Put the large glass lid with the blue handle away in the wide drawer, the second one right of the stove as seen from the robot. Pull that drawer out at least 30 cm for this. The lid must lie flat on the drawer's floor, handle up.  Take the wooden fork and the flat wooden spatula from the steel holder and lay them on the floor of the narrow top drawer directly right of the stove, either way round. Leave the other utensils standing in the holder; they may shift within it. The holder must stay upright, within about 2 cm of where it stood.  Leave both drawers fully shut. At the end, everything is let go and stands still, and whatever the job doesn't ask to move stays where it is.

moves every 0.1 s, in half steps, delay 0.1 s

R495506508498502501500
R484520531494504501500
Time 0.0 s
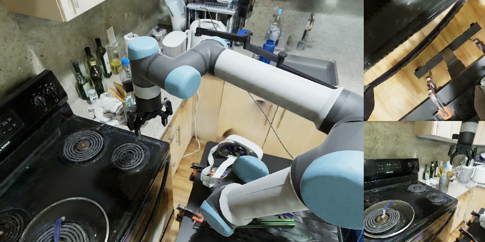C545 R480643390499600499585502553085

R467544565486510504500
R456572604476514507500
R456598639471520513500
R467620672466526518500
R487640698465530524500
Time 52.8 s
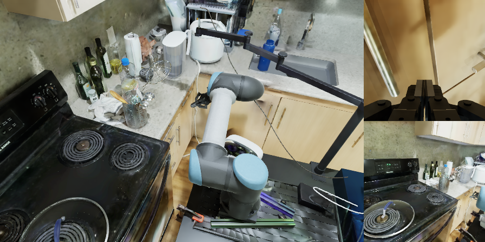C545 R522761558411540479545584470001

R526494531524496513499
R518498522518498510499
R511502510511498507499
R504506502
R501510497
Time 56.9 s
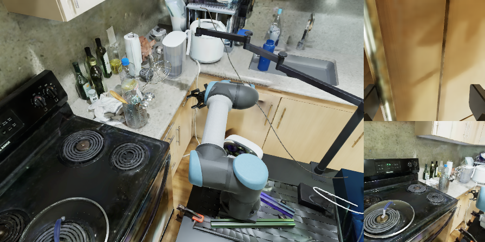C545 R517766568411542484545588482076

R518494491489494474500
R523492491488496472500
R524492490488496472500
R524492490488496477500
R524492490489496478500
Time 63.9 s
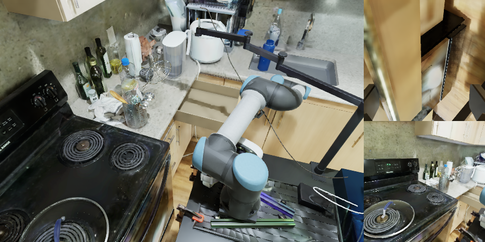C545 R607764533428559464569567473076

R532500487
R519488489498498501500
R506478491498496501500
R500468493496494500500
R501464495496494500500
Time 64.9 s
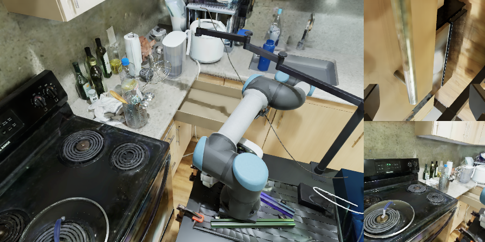C545 R611755529429556458569567473076

R496472498498496501500
R497466499498496501500
R496458498497496499500
R496456498497494499500
R495456496497494499500
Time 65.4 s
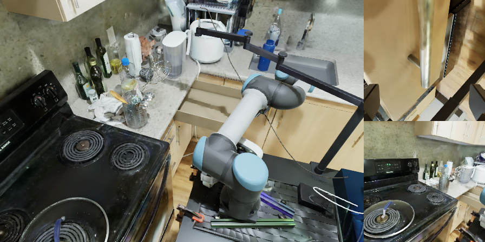C545 R611749528429554454569567473076

R495460499
R495462499497496499500
R495460499496496500500
R495456496496494500500
R494460494497494502500
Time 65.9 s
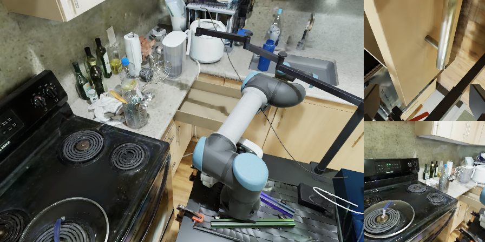C545 R610742527430552451569567473076

R494462494498494501500
R496466498497496499500
R497476499
R498486504
R497492502
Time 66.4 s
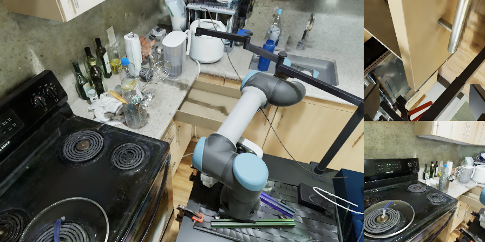C545 R610737525431550448569567473076

R498492504
R497492502
R498492504
R498494501
hold
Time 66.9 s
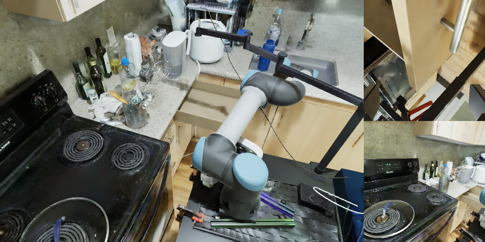C545 R609736526431550448569567473076

hold
hold
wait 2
R467494492496490505500
R388478470484468517500
R294452438469438530500
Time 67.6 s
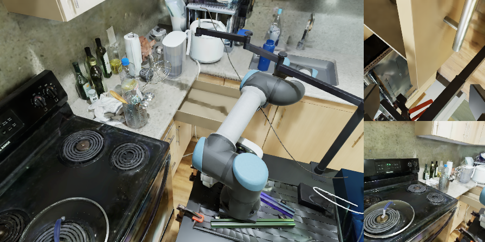C545 R606735525433548444569567475076

R237426407457418540500
R240408391451414542500
R286406398453426538500
R361430430464448526500
R438466467482476513500
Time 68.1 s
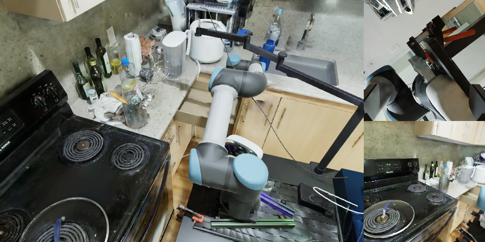C545 R555718505469508405559580487076

R483492492495494503500
hold
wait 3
R497500499
R488496496503498501500
R472490489506498499500
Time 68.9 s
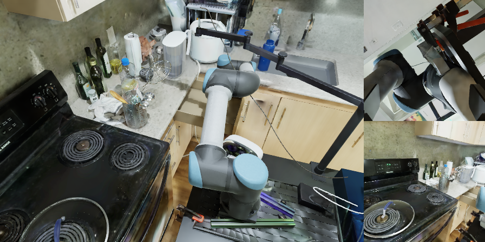C545 R550715502475502403557581487076

R454484481508496498500
R438478472511496495500
R425472461513492494500
R415468449516492495500
R407466435516492495500
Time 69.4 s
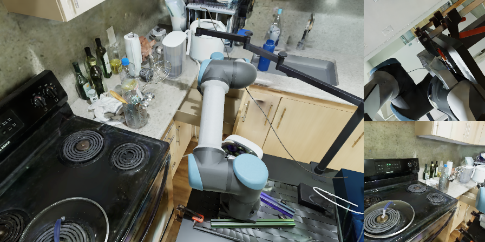C545 R538711496479510403559581496076

R403466418518492496500
R403466402518490496500
R405468389520490497500
R409472377521490499500
R416476366521492499500
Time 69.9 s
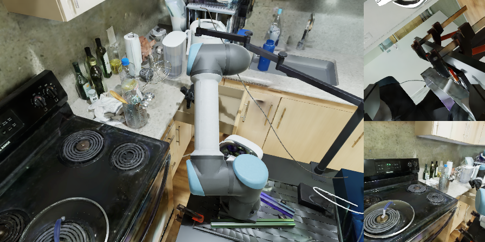C545 R517704476486524404561578511076

R425480358521490499500
R435484355519492500500
R447490355519492500500
R457494360517492501500
R466498371514492501500
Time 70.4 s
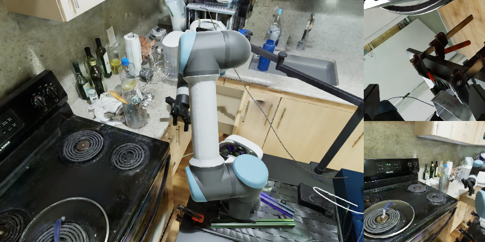C545 R502701444492538408560576527076

R475500386513494502500
R482502405510496501500
R489502427508496502500
R492502456
R497502480
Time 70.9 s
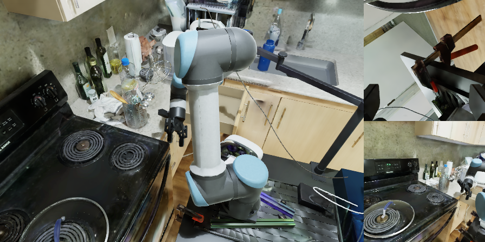C545 R498701422496546411558574535076

R499500494
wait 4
R496502500501498502500
R486504499507490503500
R468510498511478507500
R447514494519464512500
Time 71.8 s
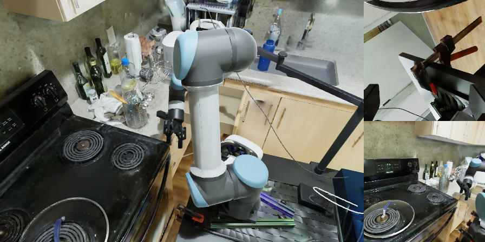C545 R496702420498548412555574539076

R428516493525452518500
R407518486529442520500
R388516477532432525500
R369512462531424528500
R353506447531418532500
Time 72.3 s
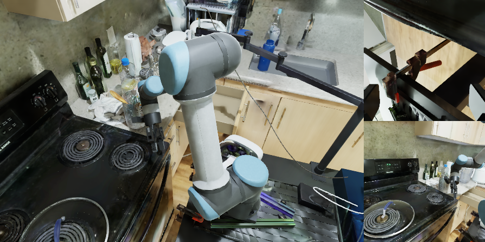C545 R477705416523567429521568570076

R339500427531414535500
R329494403530412538500
R325486374527410540500
R329476349524410539500
R336468326522410540500
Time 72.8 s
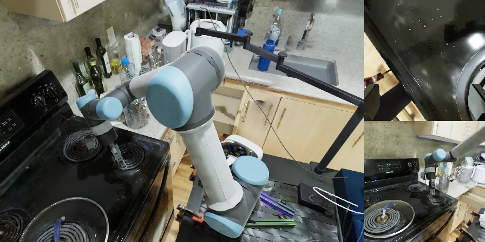C545 R440703395535588469452545575076

R350462308521414539500
R372458297517418536500
R395454292514426534500
R418454299510434532500
R440458316508442528500
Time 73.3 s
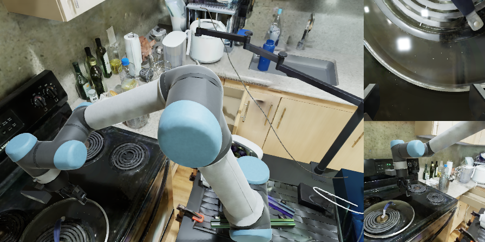C545 R410693352516599500406515532076

R458466346506454522500
R473474383505466516500
R483484426503480510500
R493496469502490503500
R496504493
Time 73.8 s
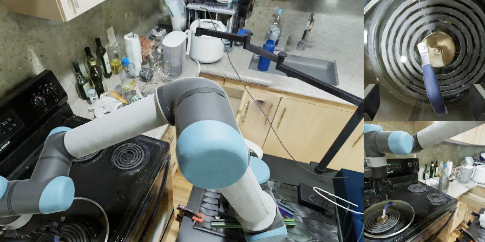C545 R403685323501600507400500503076

R498506501
R498506501
R498506501
R498504501
hold
hold
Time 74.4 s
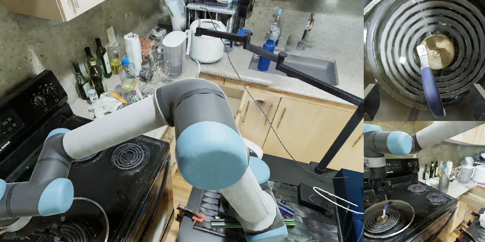C545 R402686323501600507400500503076

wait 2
R495526515508490502500
R485580549527468502500
R481624577546450502500
R486614574544454499500
R497562537525476499500
R502518511508492498500
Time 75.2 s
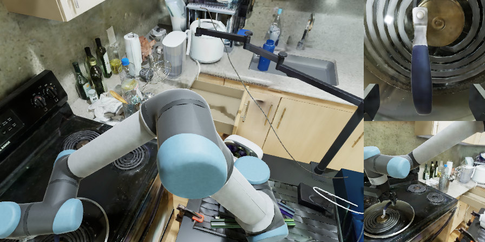C545 R399704334495596529402501478076

R503502498
hold
hold
hold
R502502499500500500460
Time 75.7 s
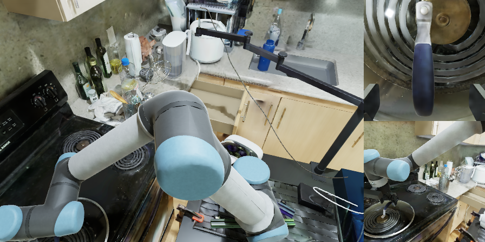C545 R399705335495595531403503476076

R502500499500500500460
R502500499500500500460
R502500499500500500460
R500498500500500500460
R500498500500500500467
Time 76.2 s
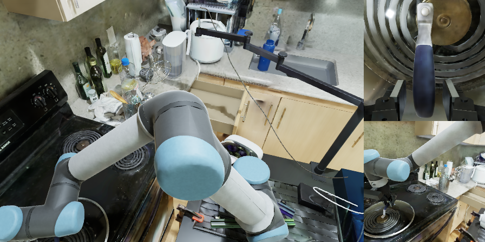C545 R400705335495595531403503476026

R500498500500500500481
R499498498498500501482
R499486498498500501482
R500474500
R499462503
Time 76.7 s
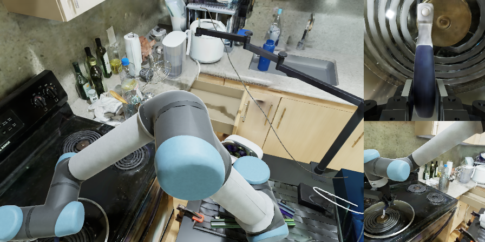C545 R400704334495595530403503476018

R497458502
R494456501
R494454501
R494460501
R494470501
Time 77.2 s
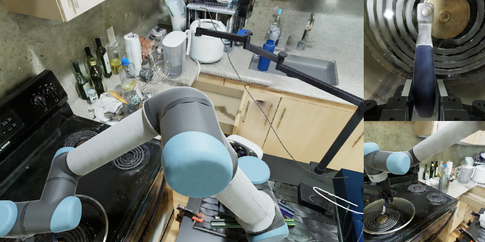C545 R400698334496595530403504476018

R494482501
R494486501
R494486501
R494486501
R497490502
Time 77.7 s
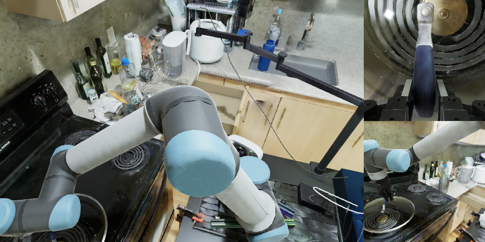C545 R400696334495595530403503476018

R498494501
R498496501
hold
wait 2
R503498517500506500490
R515496559500520500490
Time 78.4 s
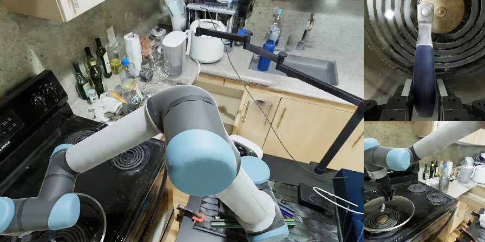C545 R400695335495595530403502476018

R535490619500542500490
R565488676501564497490
R596484716501582497490
R629484735501594497490
R659486735503602498490
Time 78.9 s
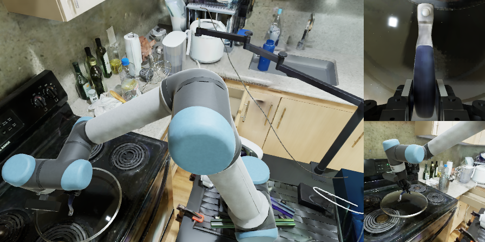C545 R412692368508595530402503518018

R687488719504608495490
R706492693504612495490
R713494658506610494490
R709500621506602494490
R690502586505590492490
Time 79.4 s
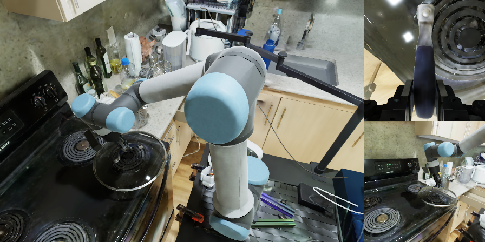C545 R454689412531594516448503585018

R663504556505576492490
R622504531503560493490
R577506512501538495490
R536504502501516497490
R511504498
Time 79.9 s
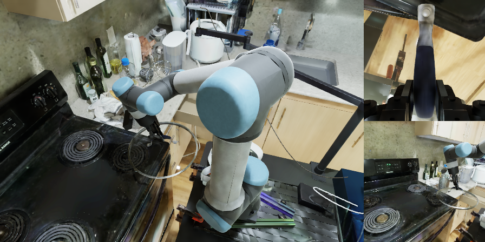C545 R483689423539592501495501600018

R503504498
R503506498
R503506498
R503504498
R502504499
R502504499
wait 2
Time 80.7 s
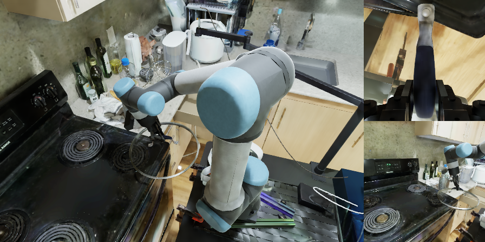C545 R484689423539592501495501600018

hold
R501502513
R509508553498502501490
R523518610497502502490
R545528667495504503490
R575536707495502503490
R610542731496504505490
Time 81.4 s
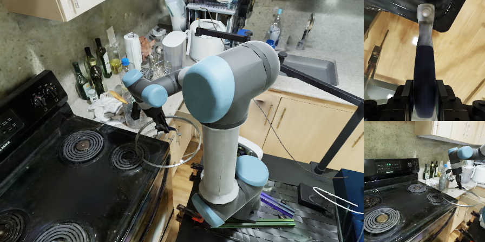C545 R489693443539592498496503600018

R644548733496504505490
R672552718497504502490
R686552691496504500490
R682548654
R655538612
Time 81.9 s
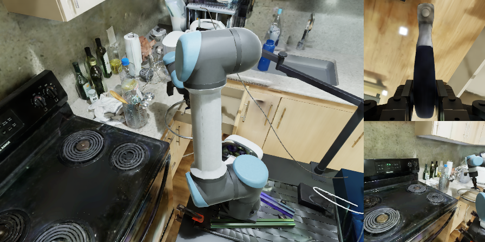C545 R524705490537593494499507600018

R604526568
R546510530
R512502512
R500498504
R500498504
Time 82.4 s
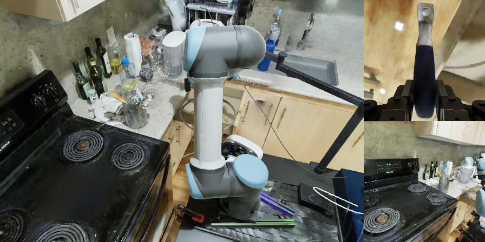C545 R541709502536593493499507600018

R499498503
R499498503
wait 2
R504500518
R512508563502496499490
R526522620504488495490
R540538665508482493490
R551550689510480489490
R559560689510482489490
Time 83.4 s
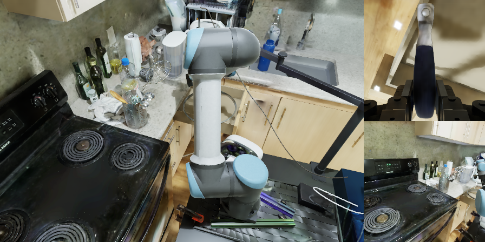C545 R546713524539592500492504600018

R559562670508482490490
R552556632506486491490
R536538583503490493490
R517520536
R506506510
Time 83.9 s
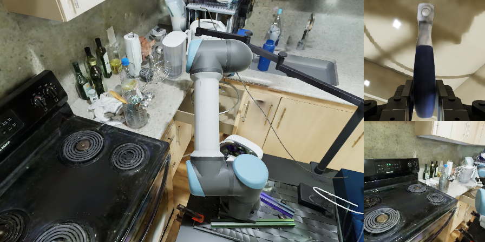C545 R556724555545589509481499598018

R503502501
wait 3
R488550512498506508490
R463642532496516524490
R450680537494520529490
R466622521495514519490
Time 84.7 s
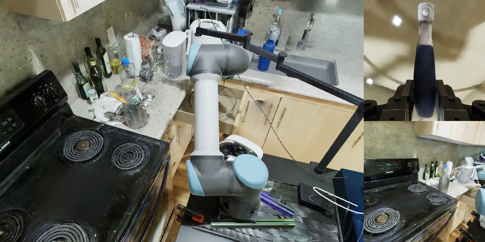C545 R553738559538592506486500599018

R489538505499504505490
hold
hold
hold
hold
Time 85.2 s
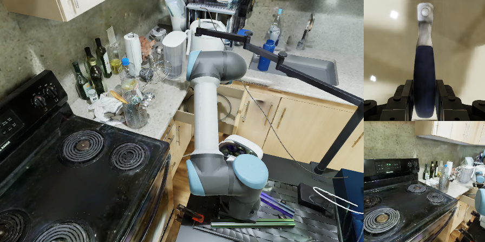C545 R550749560534594503490500599018

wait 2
R498496501500500500527
R498496501500500500527
R498484501500500500527
R500474500500500500518
R499466498500500500506
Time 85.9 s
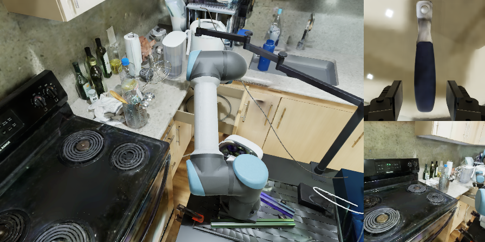C545 R550747561534594503490500599042

R499470498
R498470497
R498470497
R498470497
R498470497
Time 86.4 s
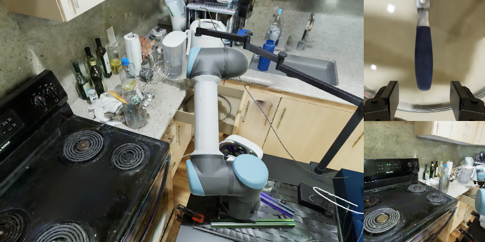C545 R550739561534594504490500599045

R498482497
R498492497
R498504497
R498504497
R498504497
R498504497
R499504498
R499504498
R499504498
R499504498
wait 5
R508502502
R532502514495502499500
R566502528486504497500
